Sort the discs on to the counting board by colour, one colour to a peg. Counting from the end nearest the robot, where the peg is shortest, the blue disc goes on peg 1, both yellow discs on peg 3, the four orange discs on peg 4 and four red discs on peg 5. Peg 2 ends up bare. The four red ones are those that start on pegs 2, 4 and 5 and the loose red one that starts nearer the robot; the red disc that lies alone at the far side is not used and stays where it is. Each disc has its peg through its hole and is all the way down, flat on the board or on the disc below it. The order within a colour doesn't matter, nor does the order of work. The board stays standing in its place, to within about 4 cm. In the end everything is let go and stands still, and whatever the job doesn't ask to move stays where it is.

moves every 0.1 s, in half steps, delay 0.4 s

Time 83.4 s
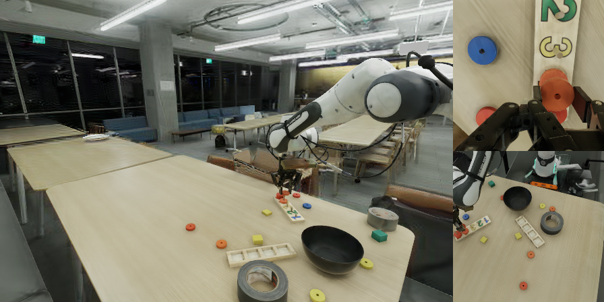C515 R565614477500600501401500485036e602502371

R494498502
R494498502
R492498502
R493498504
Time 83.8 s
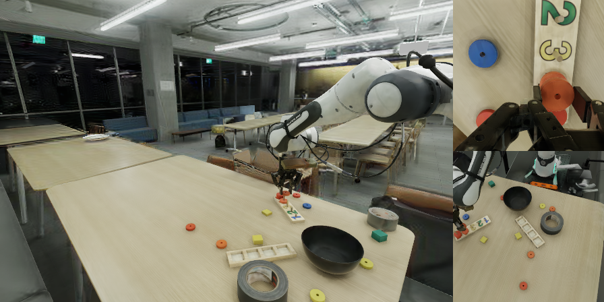C515 R565614476500600500401500485036e602502371

R495504504
R497510505
R499516504
R499520504
R500522506
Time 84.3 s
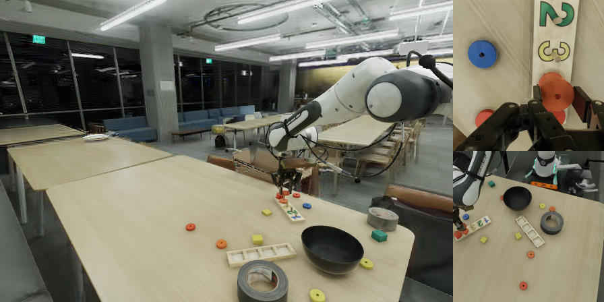C515 R565613476500600499401500484036e601502371

R501524508
R499522511
R498522513503500501490
R499524515
R497524518504500501490
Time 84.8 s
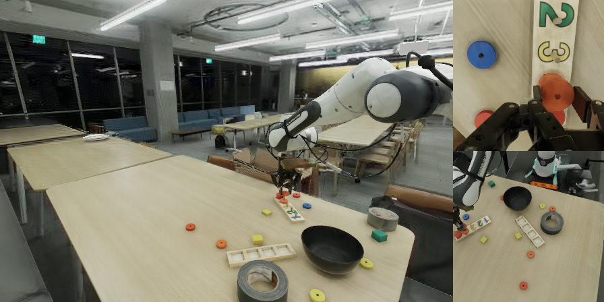C515 R565614476500600499401500484036e601502371

R496526520507500502490
R497526522507500502490
R495526525507500502490
R496528527509500501490
R495528529509500503490
R495530529509500503490
R497536522507500502490
R497540518
R500546513503500501490
R499552509
R500558506500500500490
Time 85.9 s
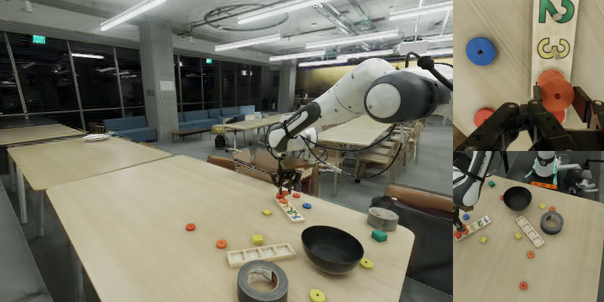C515 R564614477500600500401500484036e601502371

R501562502
R501562502
R501562502
R501562502
R501562502
R501562502
R501562502
R501562502
R501562502
R503554501
R503546501
R503538501
R502530499497500499490
R502522499
R502514499
R502508499
R504500499
R502498499
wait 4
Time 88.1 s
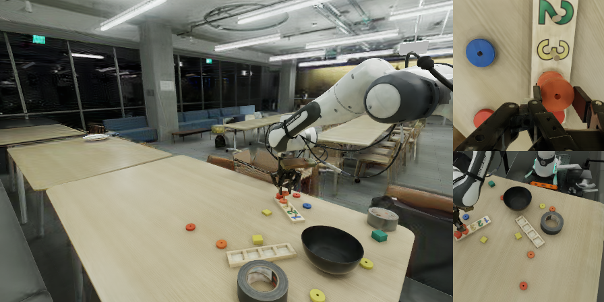C515 R564614476500600499401500484036e601502371

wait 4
R503506503
R503508503
R503512503
R503516503
R504520505
R504520505
R502522508
R503522510503500501490
R502524512
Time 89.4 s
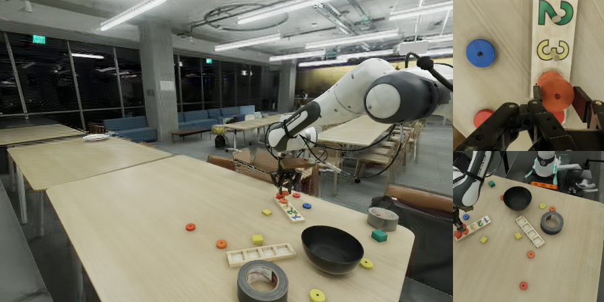C515 R564614476500600499401500484036e601502371

R501524515504500501490
R501526516507500502490
R500526519507500502490
R499526521507500502490
R499528523509500501490
R497528524509500501490
R498530526509500503490
R500534519507500502490
R500538513
R498534507503500501490
R497532503
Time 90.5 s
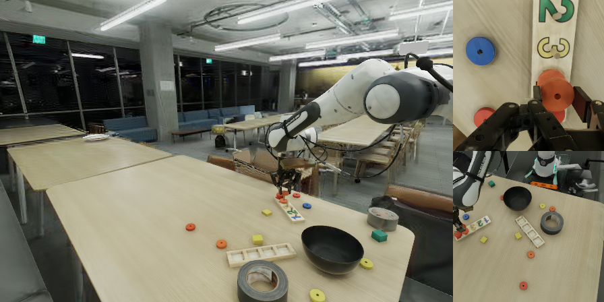C515 R564614477500600500401500485036e601503372

R496530501501500502490
R496530499
R494524502
R495518504
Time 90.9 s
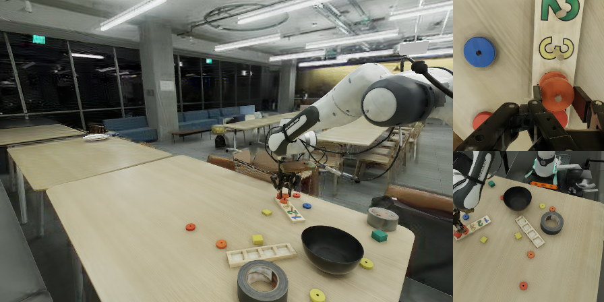C515 R565618477501600500401501485036e601504373

R496514506
R496510508
R494510508
R494510508
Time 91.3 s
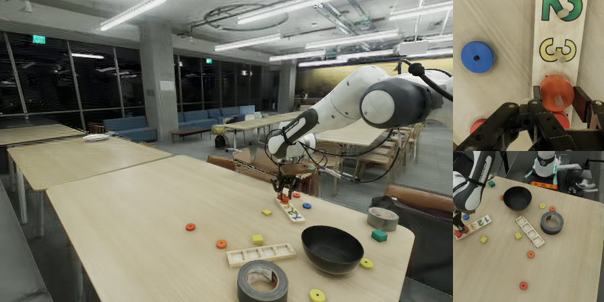C515 R565620476501600498401501484036e600505373

R496510506
R497508503
R498506501
hold
hold
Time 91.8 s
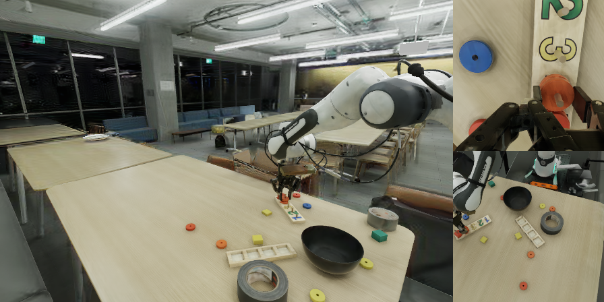C515 R565621477501600499401501485036e600506373

hold
hold
R501502497498500501540
R501500497498500501540
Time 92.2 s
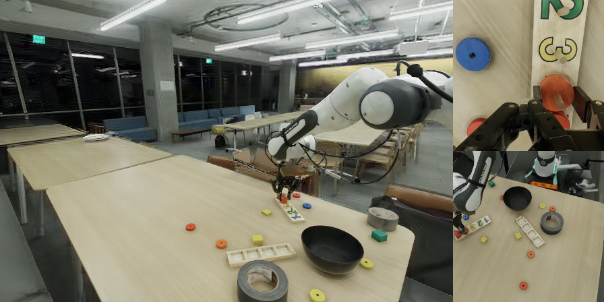C515 R564622477500600500401500485036e600506374

R501488497498498501540
R500472500499498498534
R500438500499498498525
R500408500499498498517
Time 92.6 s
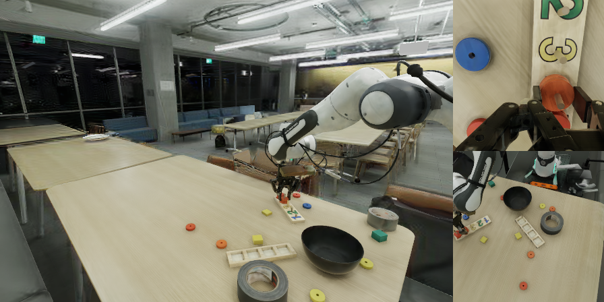C515 R564622477500600500401500485041e600506374

R519394494499498498508
R539394485
R585420470496500495500
R625446457494500494500
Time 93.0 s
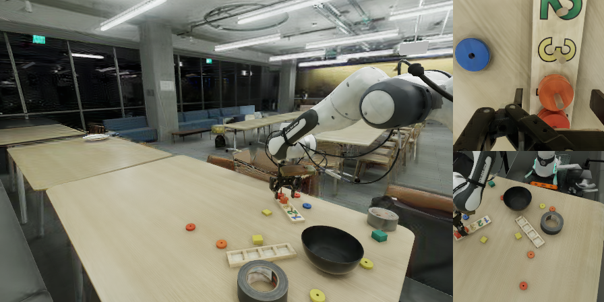C515 R564620478499600501401499485075e601505373

R638492451494498494500
R633524451494498494500
R596554458496496495500
R563574467
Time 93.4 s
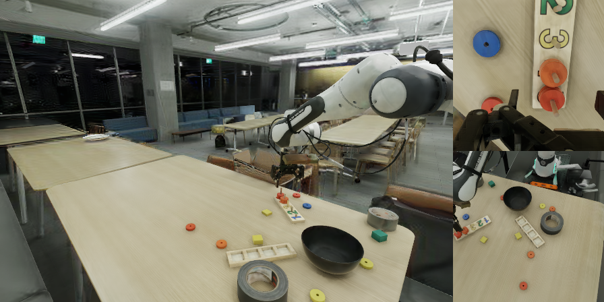C515 R568608478497600502401497487079e604499370

R532572477
R513566489501496497500
R503550497
R501538502
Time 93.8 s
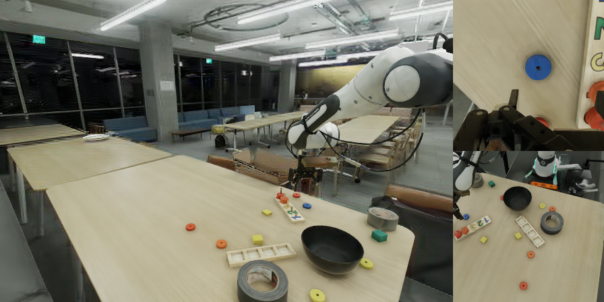C515 R586613473499600500401499488079e609495368

R499526504
R500518506
R500508506
R500500506
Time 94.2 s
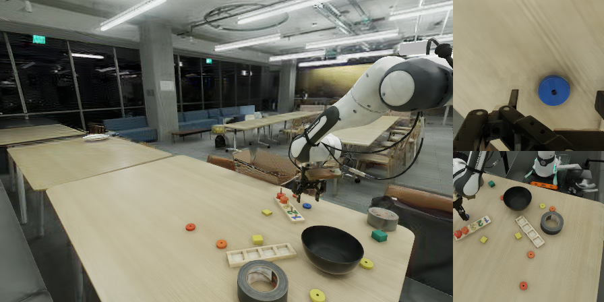C515 R589624471500600500401500488079e609497370

R500496506
R500494506
R500494506
R500494506
